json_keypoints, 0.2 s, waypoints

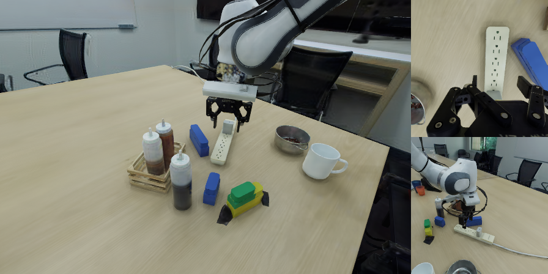R 673 70 91, -2 0 -100, 92 38 -1, 75. Camera 410 535 420, 49 -66 -57, -78 -62 4
{"arm": {"points": [675.1, 69.7, 211.0, 629.6, 51.6, 91.7, 717.0, 87.6, 90.4]}}

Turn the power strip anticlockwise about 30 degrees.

{"arm": {"points": [678.9, 66.7, 174.9, 637.5, 49.4, 54.8, 720.7, 83.7, 54.9]}}
